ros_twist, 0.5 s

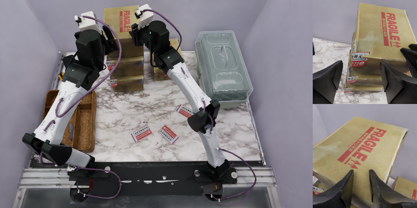R 520 99 393, 78 63 -1, 63 -78 2, 25. L 434 212 421, 98 14 -15, 17 -97 19, 64. Camera -133 -19 982, 46 1 -89, 4 -100 1

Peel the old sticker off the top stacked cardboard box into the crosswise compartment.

right_twist: {linear: {x: 0.000, y: -0.001, z: 0.002}, angular: {x: 0.00, y: 0.00, z: -0.01}}
right_gripper: {position: 0.026}
left_twist: {linear: {x: 0.001, y: -0.001, z: -0.001}, angular: {x: 0.00, y: 0.01, z: 0.01}}
left_gripper: {position: 0.064}
